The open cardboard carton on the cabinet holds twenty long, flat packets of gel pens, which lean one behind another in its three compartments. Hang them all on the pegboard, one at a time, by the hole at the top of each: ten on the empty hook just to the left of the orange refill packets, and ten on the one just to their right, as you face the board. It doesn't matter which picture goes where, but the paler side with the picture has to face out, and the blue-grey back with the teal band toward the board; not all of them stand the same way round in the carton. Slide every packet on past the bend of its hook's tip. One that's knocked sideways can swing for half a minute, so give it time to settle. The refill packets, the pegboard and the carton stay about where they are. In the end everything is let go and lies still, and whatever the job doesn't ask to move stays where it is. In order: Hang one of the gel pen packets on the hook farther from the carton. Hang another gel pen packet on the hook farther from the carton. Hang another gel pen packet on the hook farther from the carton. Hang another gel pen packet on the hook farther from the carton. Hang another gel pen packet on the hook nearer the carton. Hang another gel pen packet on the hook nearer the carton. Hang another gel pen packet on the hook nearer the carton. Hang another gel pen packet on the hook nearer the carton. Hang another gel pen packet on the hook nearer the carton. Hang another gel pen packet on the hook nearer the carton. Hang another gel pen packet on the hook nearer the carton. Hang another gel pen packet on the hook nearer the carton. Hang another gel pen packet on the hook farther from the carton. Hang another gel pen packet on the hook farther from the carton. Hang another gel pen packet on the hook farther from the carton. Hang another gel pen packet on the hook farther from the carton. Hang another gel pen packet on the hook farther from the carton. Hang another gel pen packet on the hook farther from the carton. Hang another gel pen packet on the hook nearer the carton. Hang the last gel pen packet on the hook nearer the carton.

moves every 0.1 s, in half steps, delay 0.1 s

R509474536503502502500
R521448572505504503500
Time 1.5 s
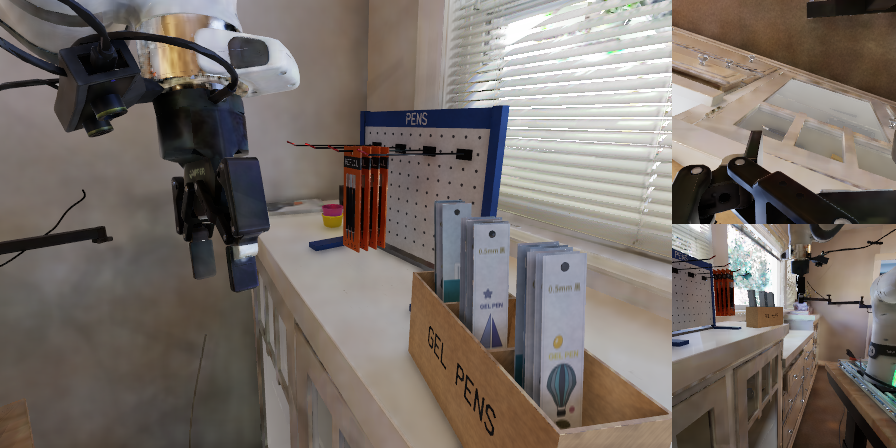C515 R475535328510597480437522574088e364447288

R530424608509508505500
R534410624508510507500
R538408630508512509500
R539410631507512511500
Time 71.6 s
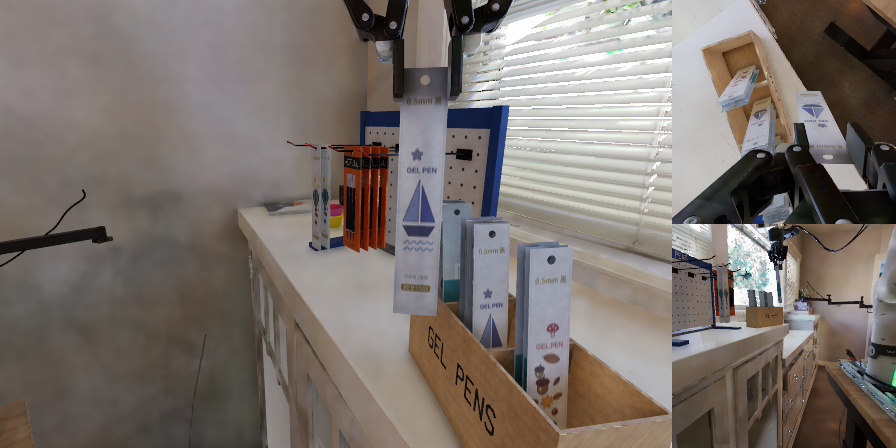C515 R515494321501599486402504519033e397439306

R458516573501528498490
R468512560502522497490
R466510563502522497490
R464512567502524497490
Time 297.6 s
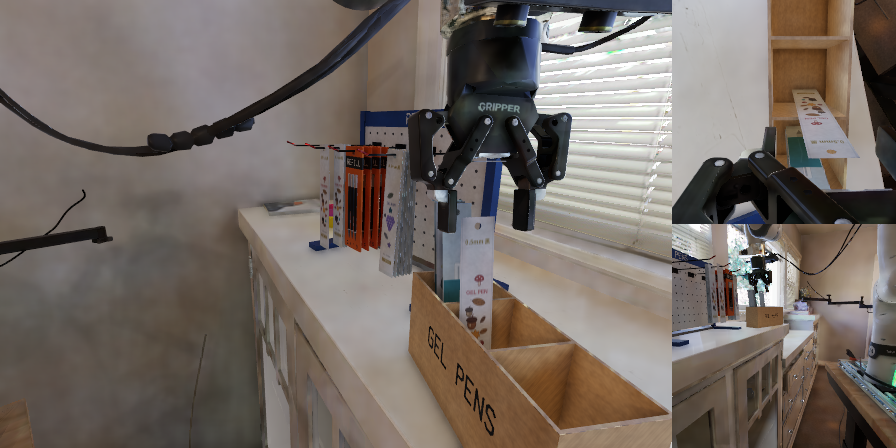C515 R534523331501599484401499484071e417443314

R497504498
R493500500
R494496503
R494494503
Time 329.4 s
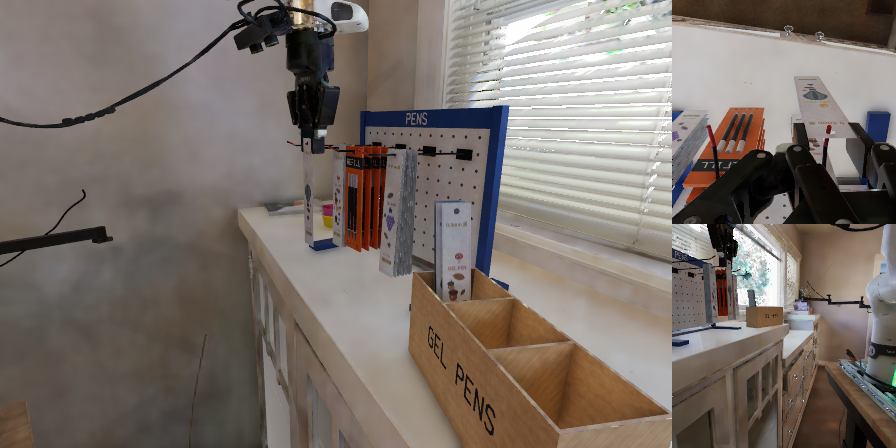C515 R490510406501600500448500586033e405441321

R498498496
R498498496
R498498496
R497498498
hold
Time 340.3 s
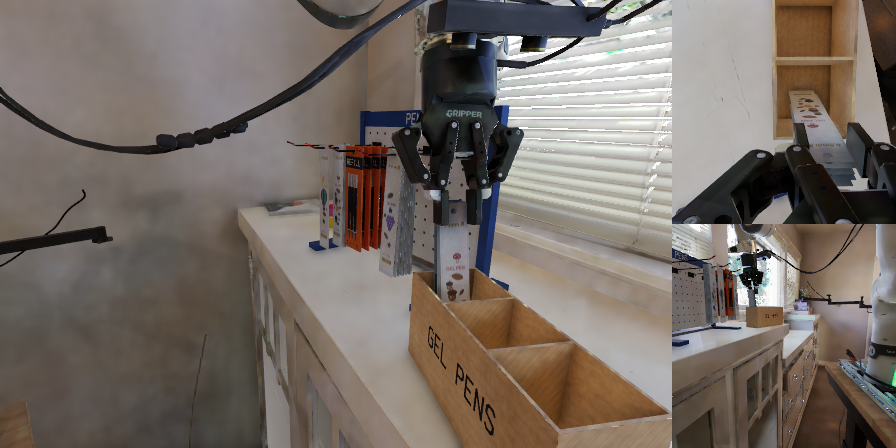C515 R532524346503598481401500484033e418444318

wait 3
R498486496
R498472496
R499426502
R498382508
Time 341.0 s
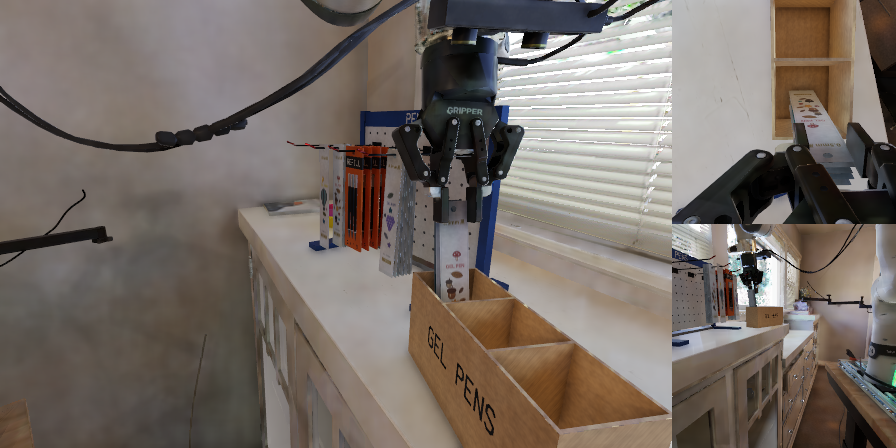C515 R532521346502598481401499485033e418444318

R499398509
R498430511
R497470510
R495492509
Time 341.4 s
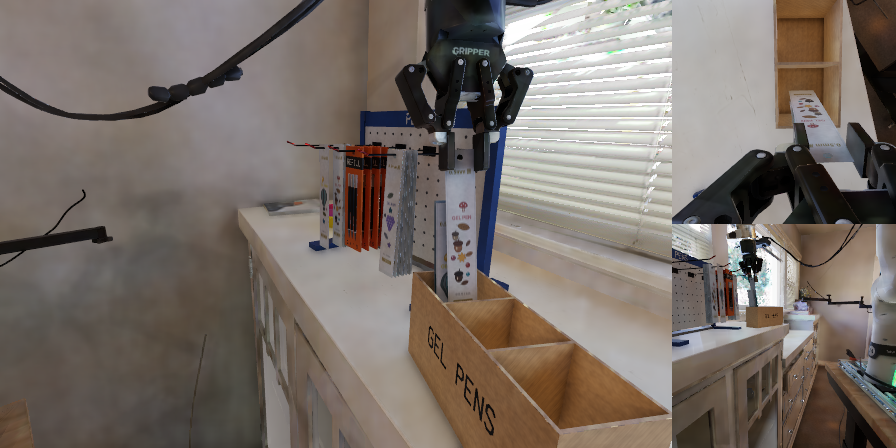C515 R533508346503598481401500485033e418444318

R496498507
R496498507
R497498505
R498498503
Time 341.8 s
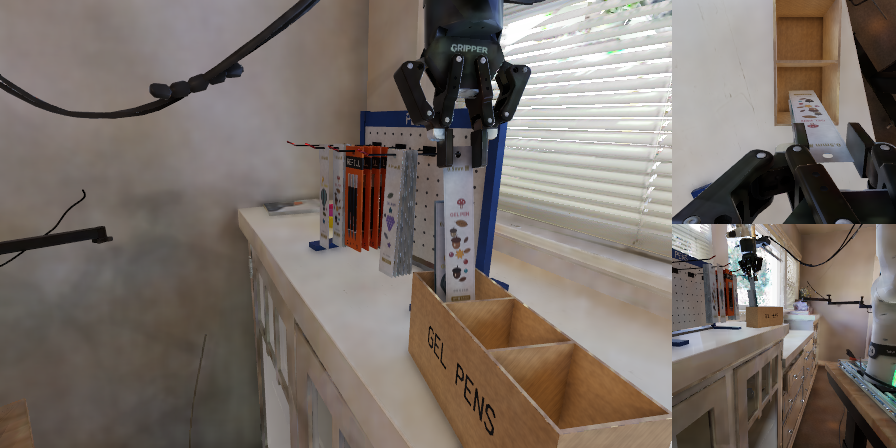C515 R532509347503598481401500484033e418444318

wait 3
R496454507
R496408511
R471400511502510497490
R449412505503520495490
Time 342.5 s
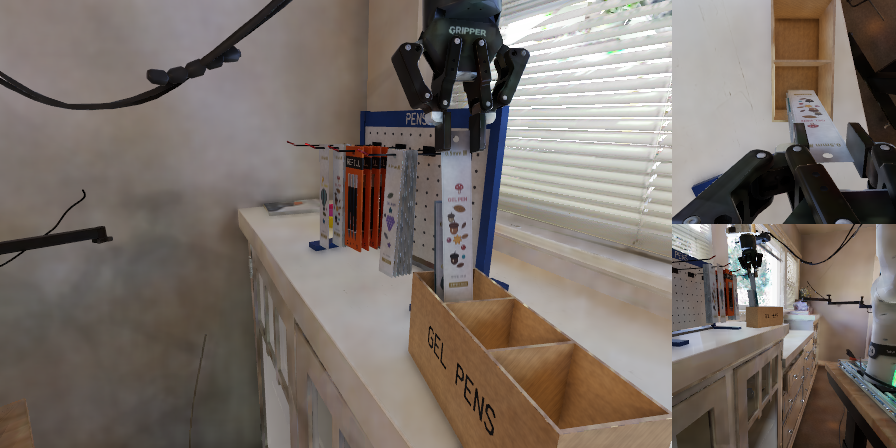C515 R531500347503598481401500484033e417444318

R442444501503524495490
R425470498501532494490
R413488498502538492490
R416500497501536494490
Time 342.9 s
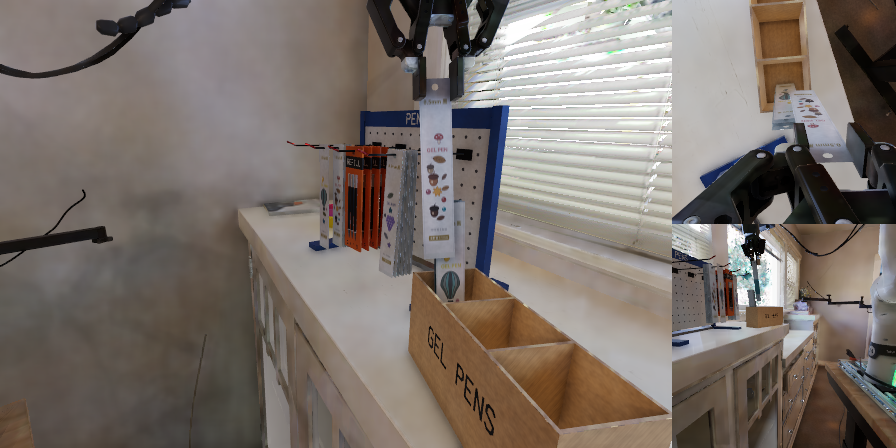C515 R523491348503598482400502497033e412442316

R415512515503538495490
R415522531503542495490
R427528538505538496490
R428532553506538497490
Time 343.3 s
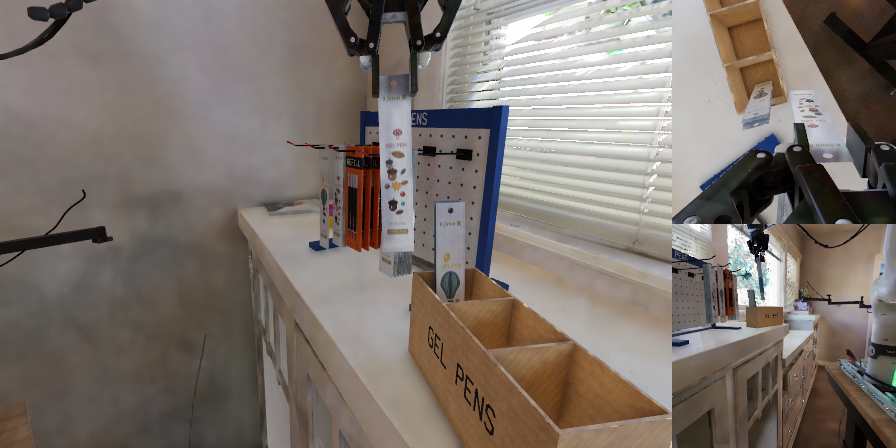C515 R512492352502598482401504515033e405440313

R431536559509540496490
R435534560510540494490
R436534562510540494490
R436534567511542493490
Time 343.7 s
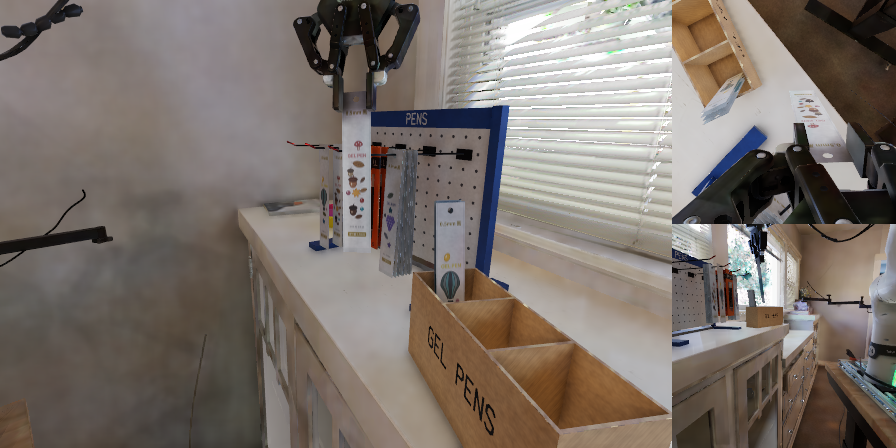C515 R503495361499599484405504532033e401440312

R442534564511540493490
R441534565511540493490
R439536566511542493490
R443534562510540494490
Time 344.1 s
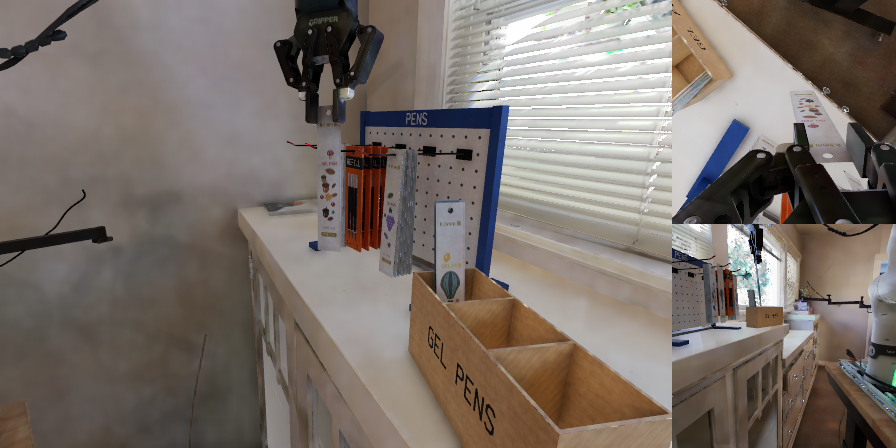C515 R494498371498599488413504549033e398439312

R440536564510542494490
R439536566510542494490
R443534562510540494490
R444534565511542493490
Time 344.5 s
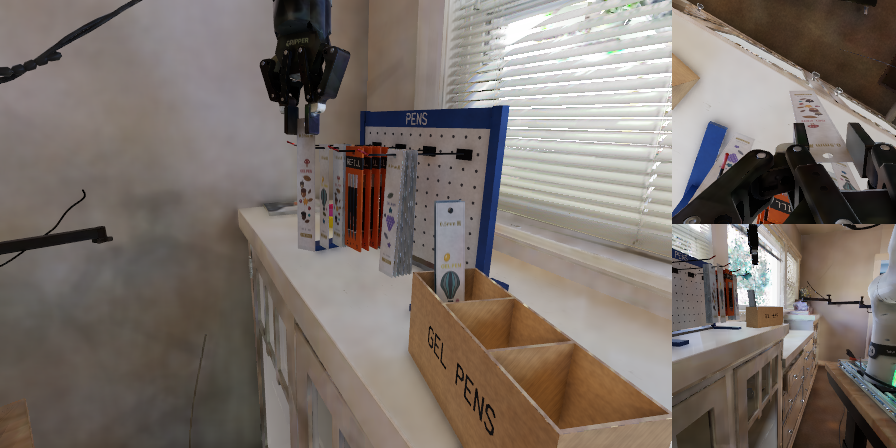C515 R486502381497600492423503564033e395439311

R443534566511544493490
R448532562510540494490
R464530562510538494490
R482528559510534494490
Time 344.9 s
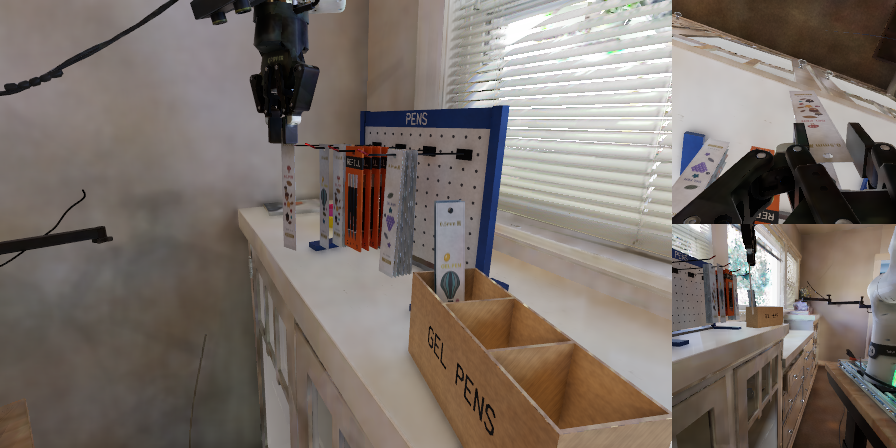C515 R479505391498600495435502576033e393439312

R494526554507532495490
R500524544506526497490
R511520537505518499490
R520516530504514500490
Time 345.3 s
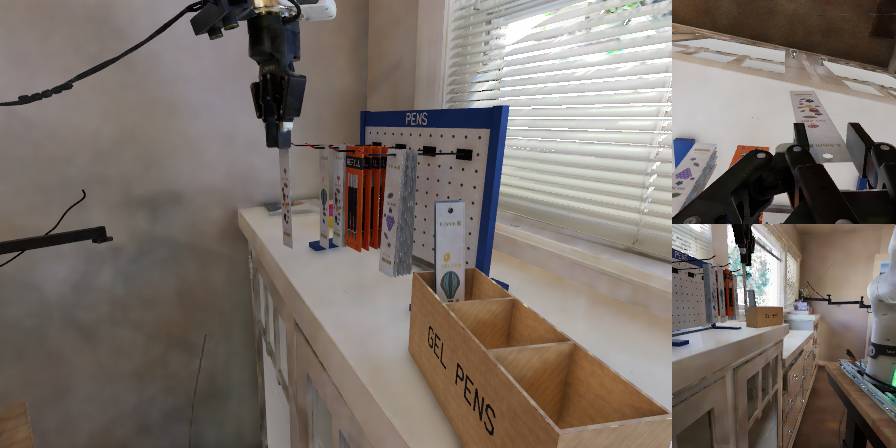C515 R477507397500600498444502583033e394439313

R526512527504510500490
R527508525504508500490
R527508525504508500490
R528506523503508499490
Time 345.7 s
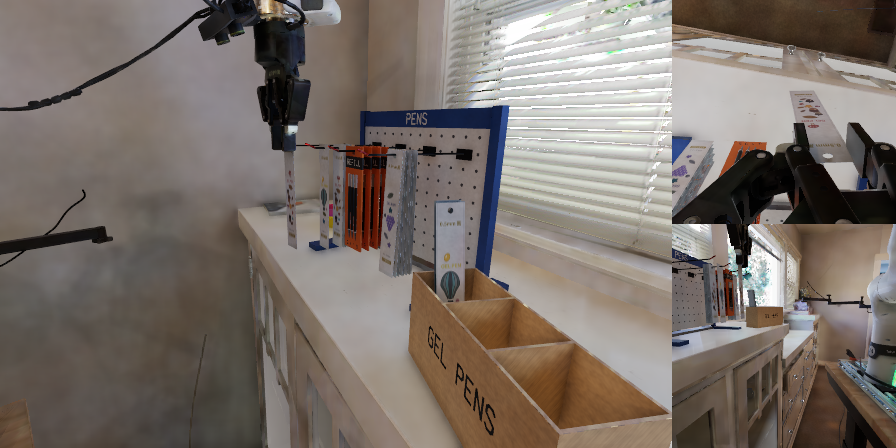C515 R479508399500600498445501584033e396439314

R529506522503508499490
R528506519503508499490
R524506514503508499490
R520506509503508499490
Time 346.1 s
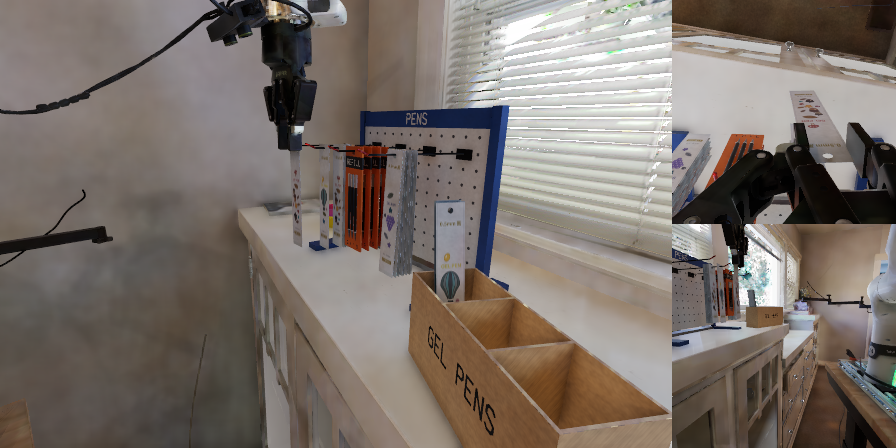C515 R481508401499600499446501584033e398440316

R517506507503508499490
R513506505503506499490
R513506505503506499490
R511506504503506499490
R511506504
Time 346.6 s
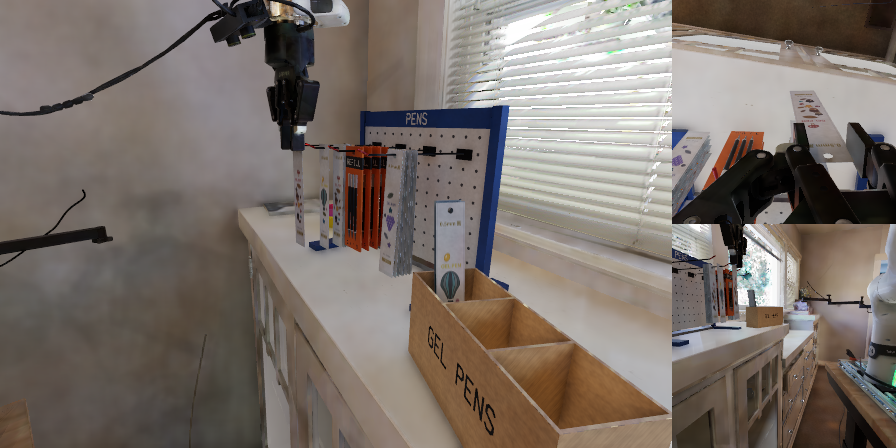C515 R482508402500600499447500585033e399440316

R507506504
R503504502
hold
hold
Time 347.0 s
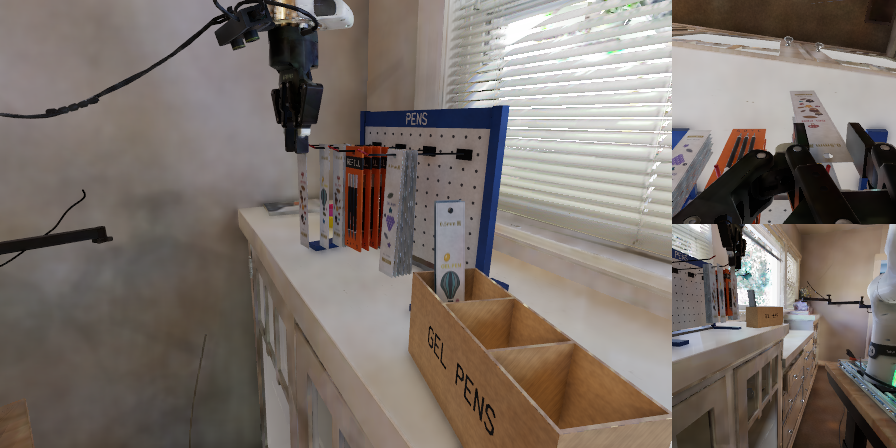C515 R484509402500600500448500586033e399440317

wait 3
R503498502
R509498505
R514498508
R516500509
R514502508
R510502506
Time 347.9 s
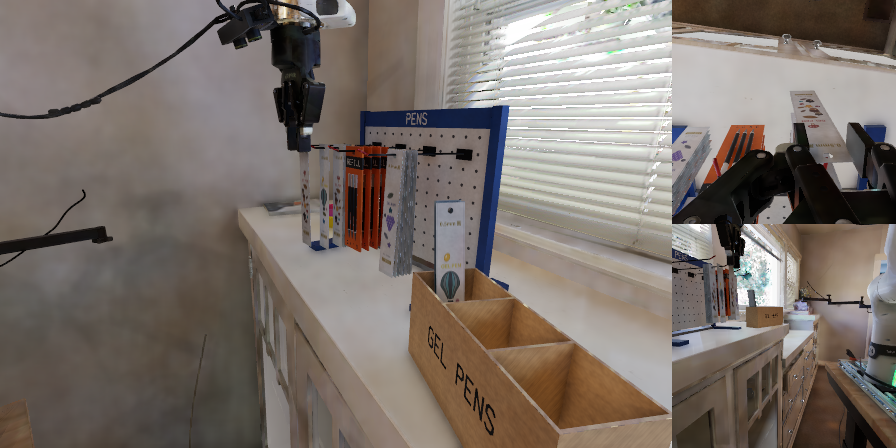C515 R485509403500600501449499586033e400440317

R507502504
R504500500
hold
hold
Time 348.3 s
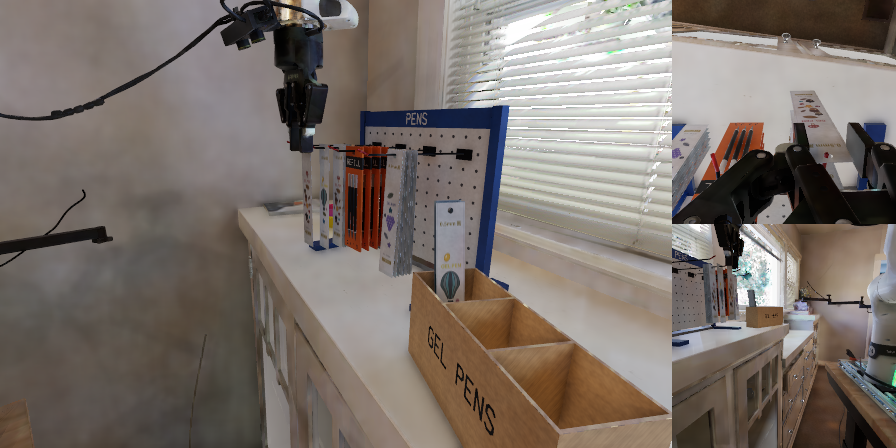C515 R486509404499600501449499586033e401440318

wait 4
R508504502
R513508505
R518510508
R522514510
R525512512
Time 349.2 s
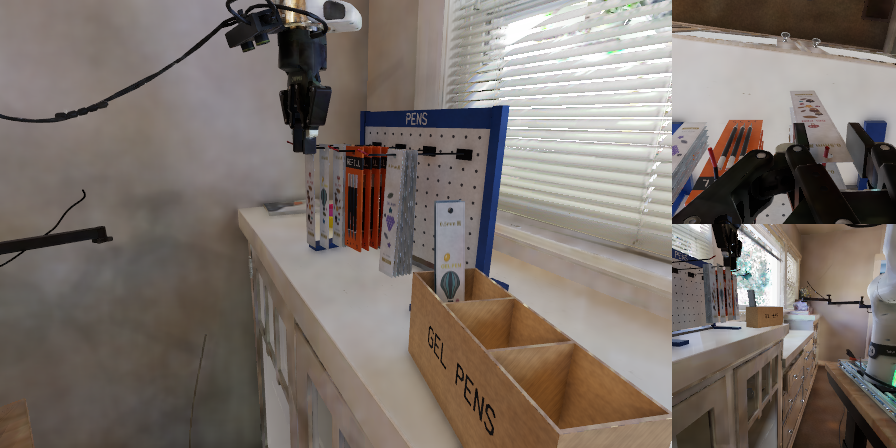C515 R487510405499600501449499586033e403440319

R525510512
R525506512
R524504510
R523504509
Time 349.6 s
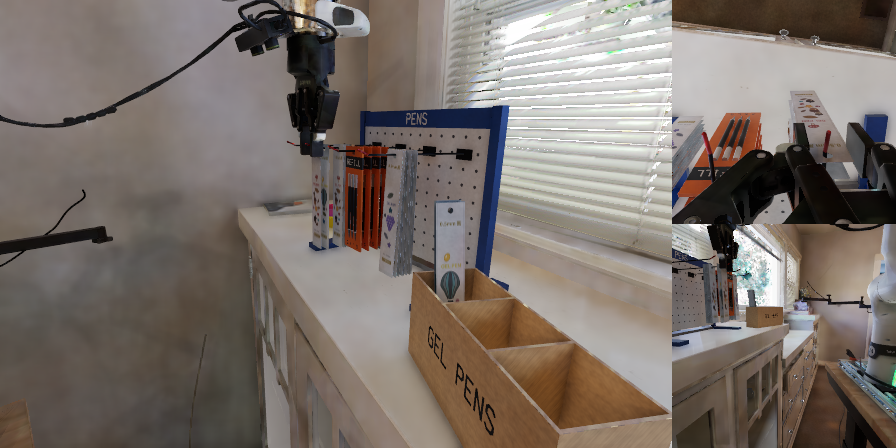C515 R490511407498600501449498586033e406441321

R523504509
R518504506
R512502503
R508502498496498495490
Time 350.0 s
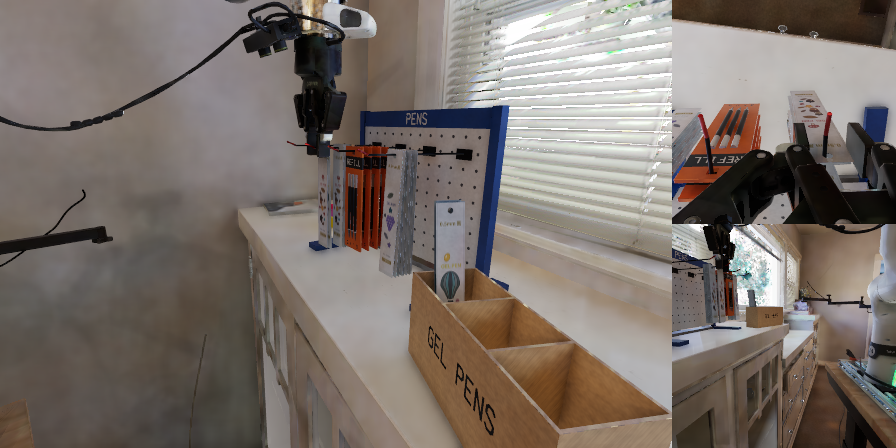C515 R492511408498600502450498586033e408442323

R505502496496498495490
R503502495496498495490
R502502497
hold
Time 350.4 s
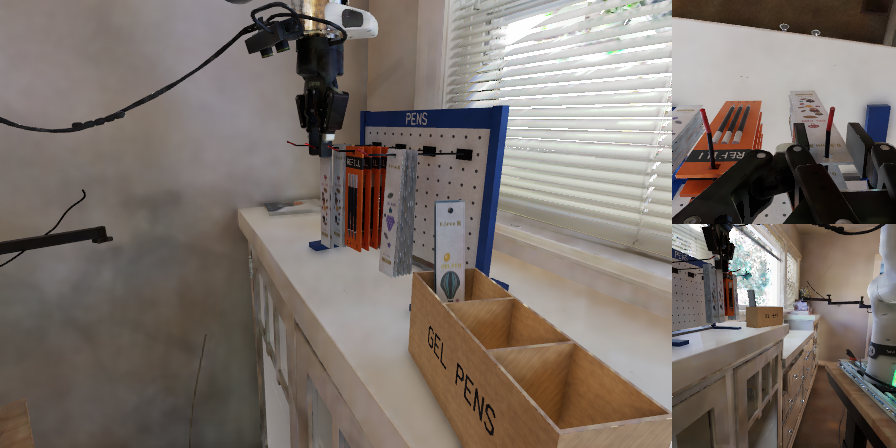C515 R493511408499600501449499586033e408442323

hold
R496502502
hold
hold
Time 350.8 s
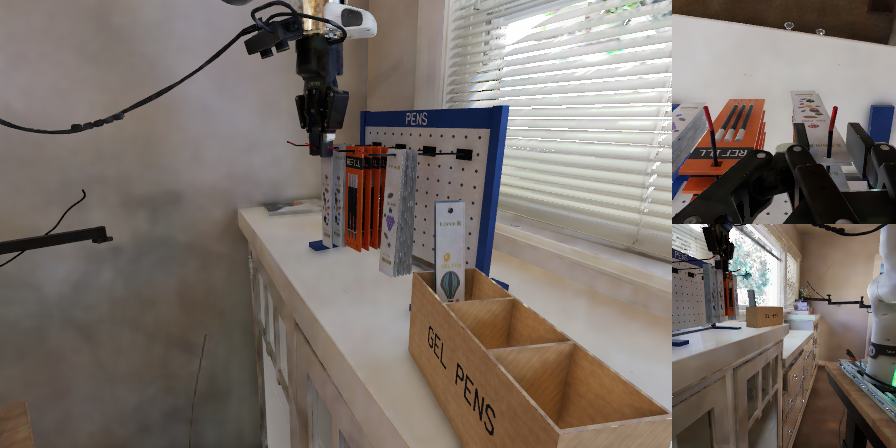C515 R493511408500600500448500586033e408442323

hold
hold
R501502498500500500517
R501502498500500500517
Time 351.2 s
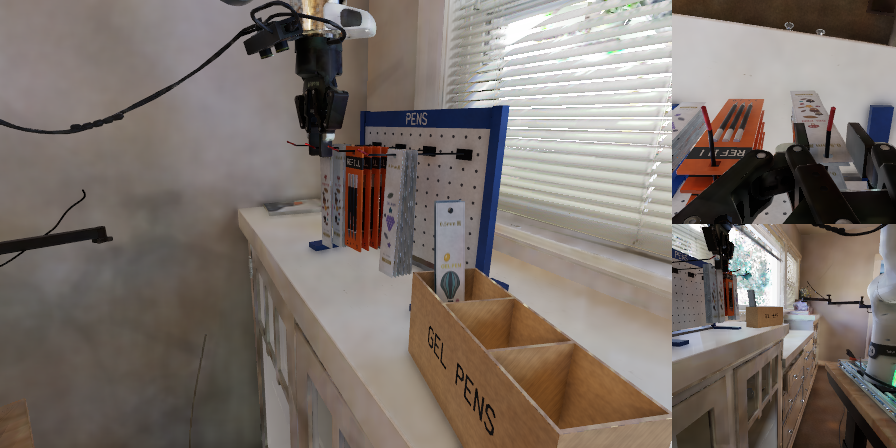C515 R493511408500600500448501586033e408442323

R501502498500500500517
R498502499500500500509
R499502497
R500502500
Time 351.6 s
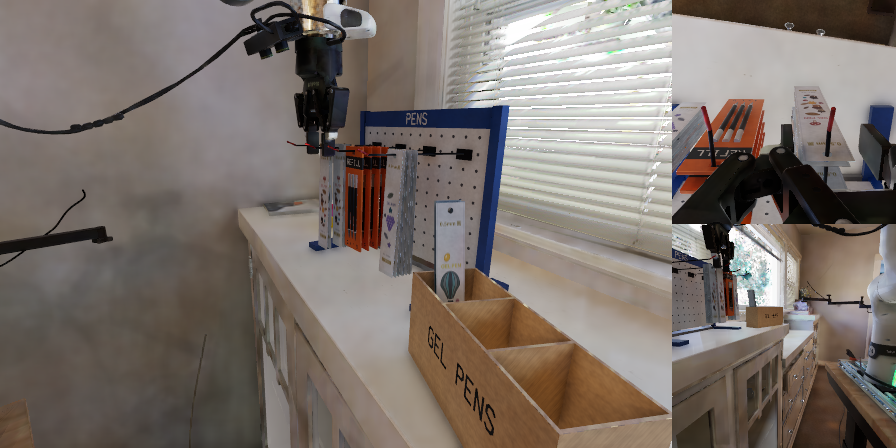C515 R493511408500600499448501586050e408442323

R500500500
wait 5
R500480500
R501460498
R499432497
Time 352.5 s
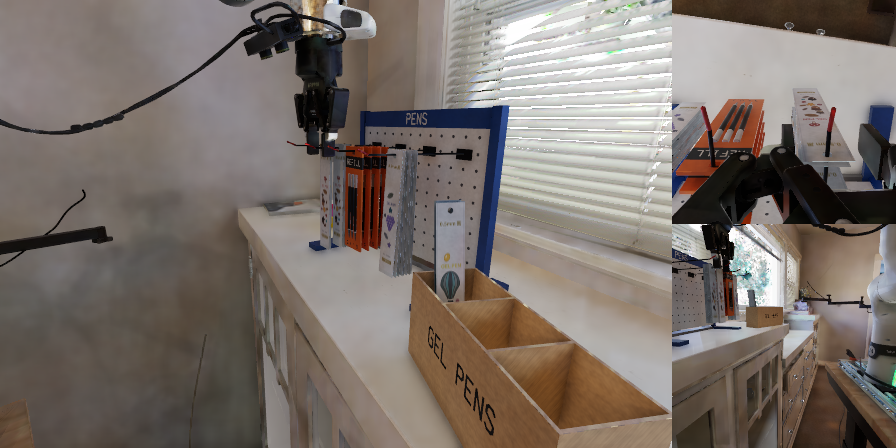C515 R493511408501600500448500586049e408442323

R498410496
R506424466495484504521
R516448440493466505521
R526474416491452508519
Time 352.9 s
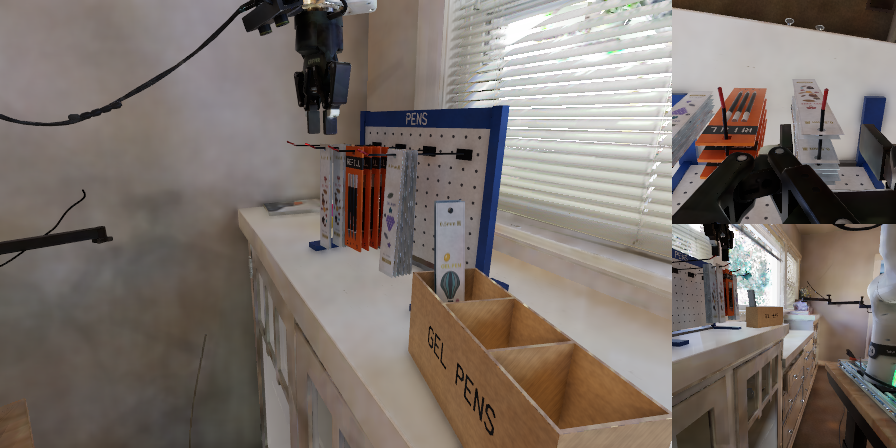C515 R494501406502600500444501583060e408442323

R534488402491446508510
R534492397491442508500
R530490397489440507500
R527492398489440507500
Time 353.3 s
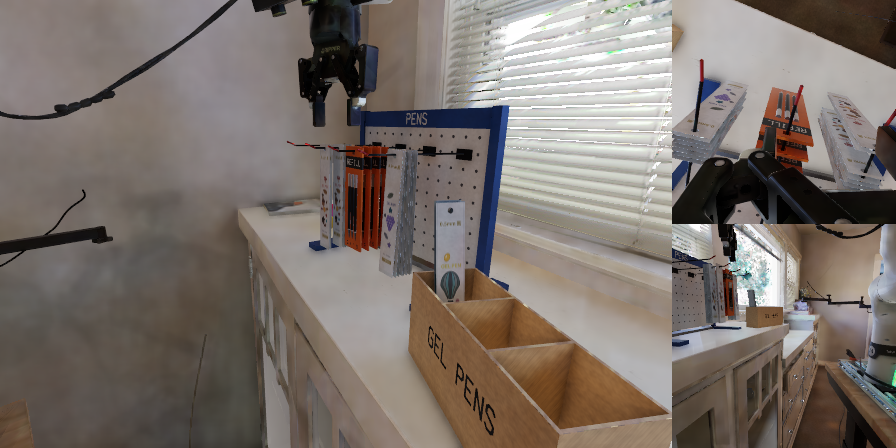C515 R501500393500600495424503565071e408442321

R526494399489440507500
R514496425493456508500
R515500426493458508500
R520504421493454508500
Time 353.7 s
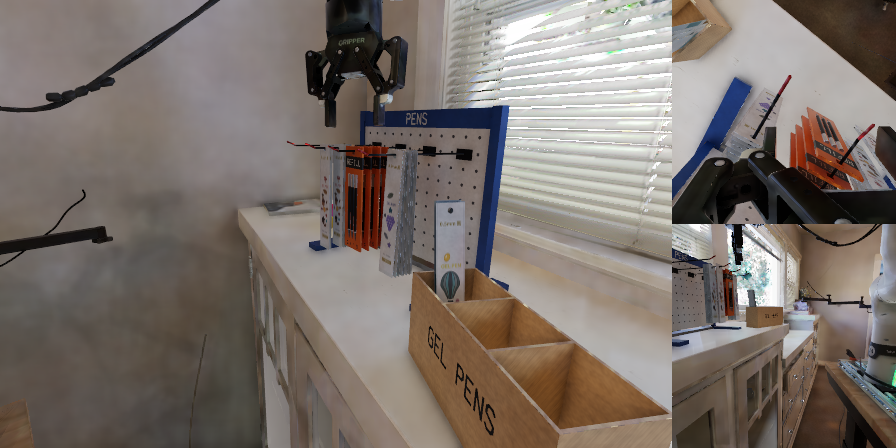C515 R507501381500600491411504545071e409442319

R516502433494460506500
R523508428494460506500
R532510426494458506500
R531512430494460506500
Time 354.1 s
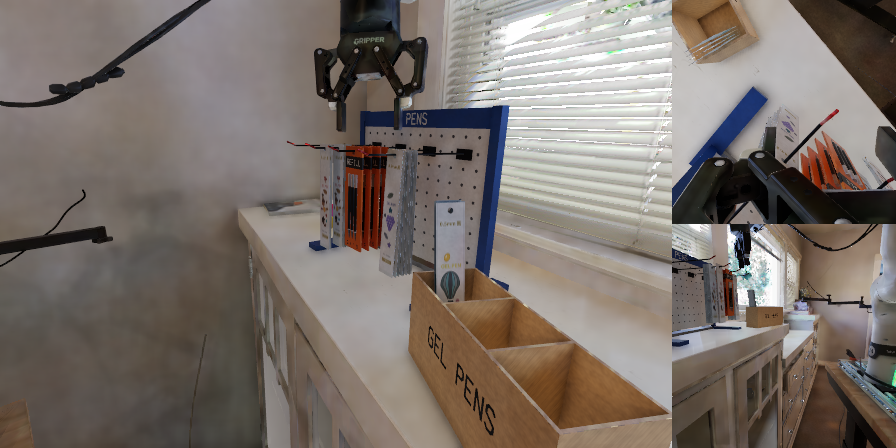C515 R512502372500599487404504527071e409442318

R542518432495462504500
R552524435495462504500
R559530437495460504500
R567536437495460504500
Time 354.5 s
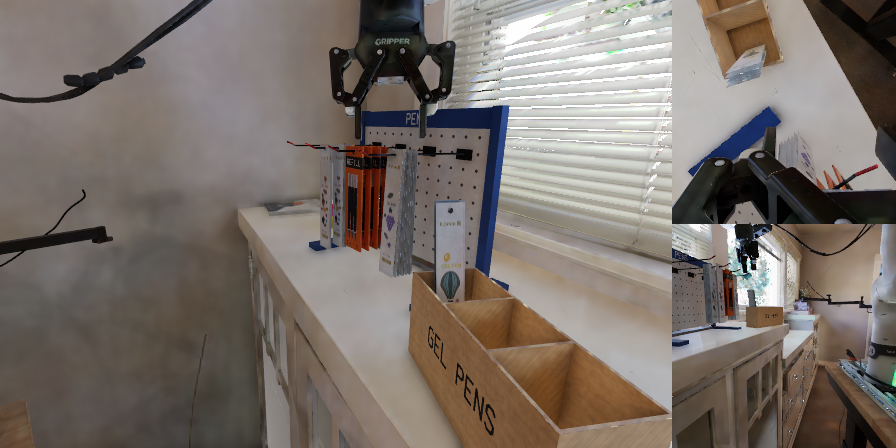C515 R518505361501599484400503510071e411442317

R571538437495460504500
R570538439495462504500
R552526458498472503500
R540532468499478502500
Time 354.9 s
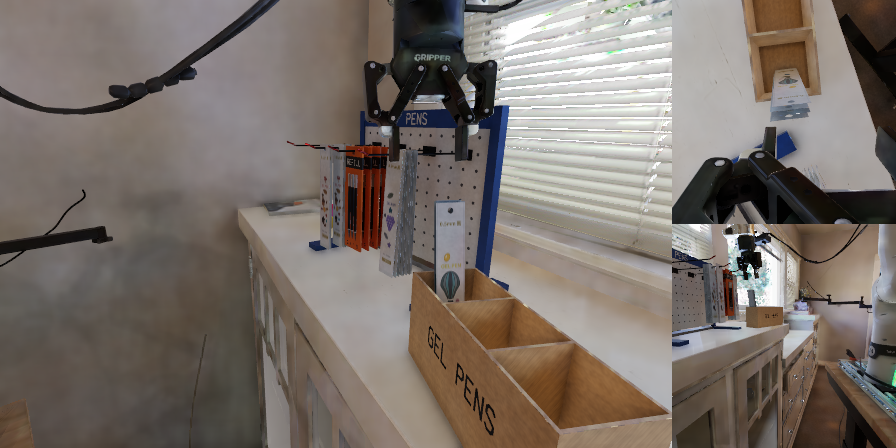C515 R527511352502598482400501493071e415443318

R530534476501484503500
R525538477499486502500
R519536479501488503500
R515534483502490501500
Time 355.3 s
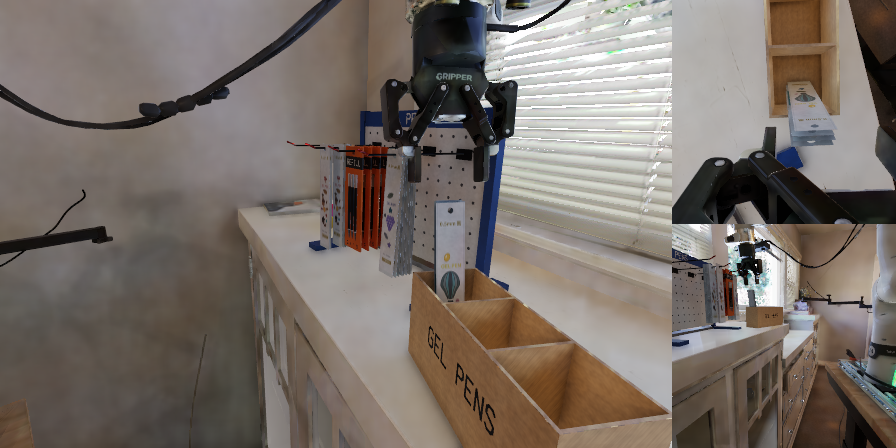C515 R531516349503598481401500487071e417444318

R510530487502492501500
R506524490
R503522490
R505520491
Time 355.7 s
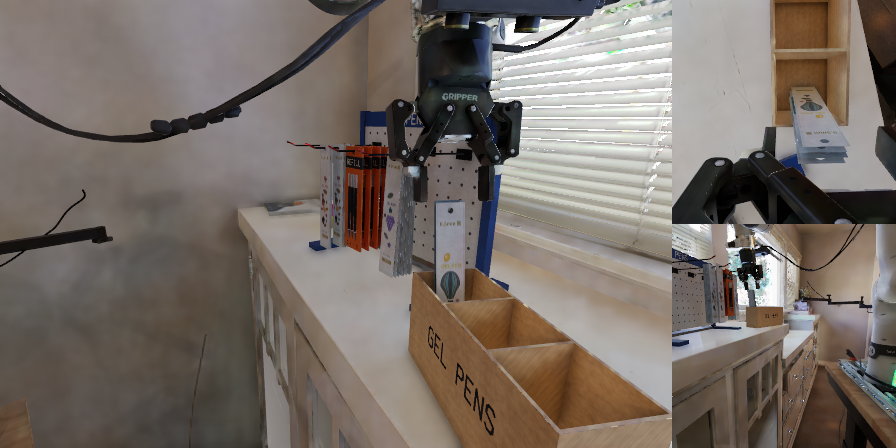C515 R532520348503598481401500485071e418444318

R505520491
R505520491
R505516491
R505510491
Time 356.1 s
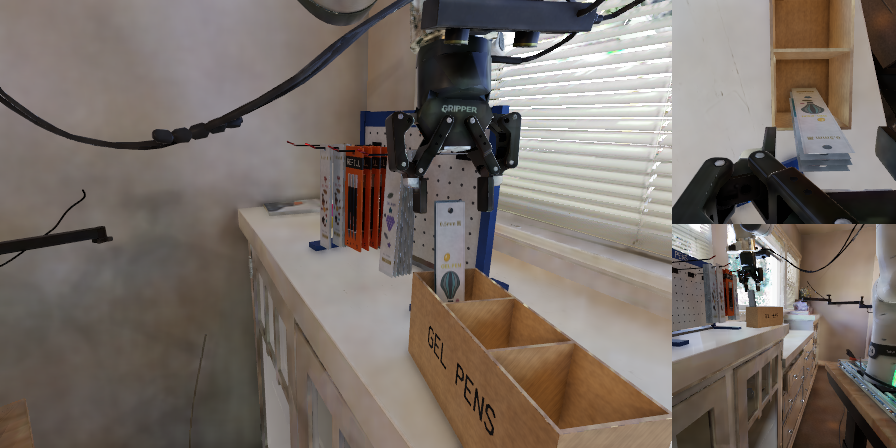C515 R532523348503598481401500485071e418444318

R505504491
R504500493
R504500493
R504500493
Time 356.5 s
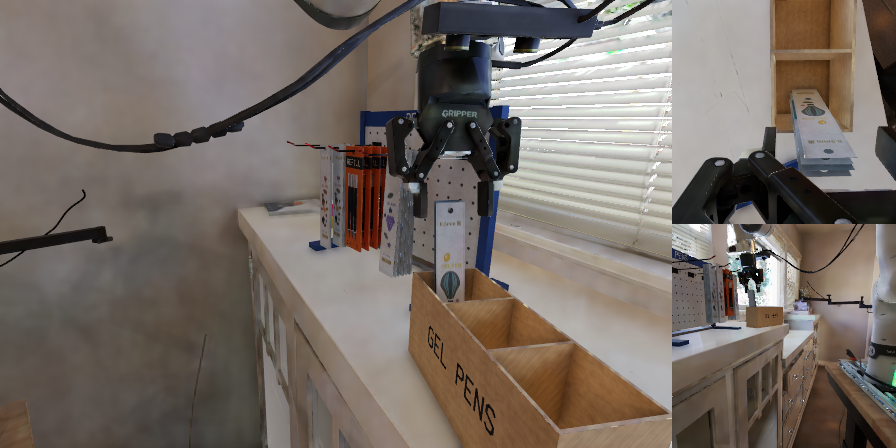C515 R532524348503598481401500484071e418444318

R502500497
hold
hold
hold
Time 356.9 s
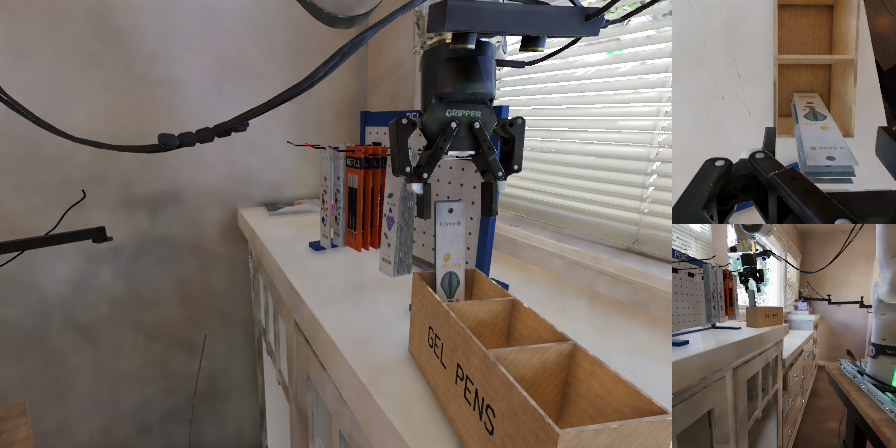C515 R532524347503598481401500484071e418444318

hold
hold
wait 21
R500500500500500500460
R500500500500500500460
